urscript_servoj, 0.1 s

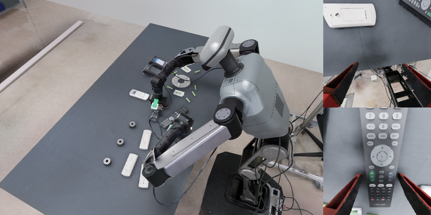R joints 18 168 -93 -24 -84 -20, 439 -59 15, 0 0 -100, 99 13 0, 71. L joints -11 129 -20 35 89 -101, 177 181 107, 2 -20 -98, -10 -98 20, 100. Camera 25 835 1167, 26 -59 -76, -91 -40 0
servoj([0.3158, 2.9281, -1.6222, -0.4131, -1.4653, -0.3409]) # right
rq_move(72) # right
servoj([-0.1932, 2.2572, -0.3519, 0.6122, 1.5553, -1.7633]) # left
rq_move(0) # left

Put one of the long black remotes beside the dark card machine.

servoj([0.3158, 2.9287, -1.6231, -0.4131, -1.4647, -0.3420]) # right
rq_move(82) # right
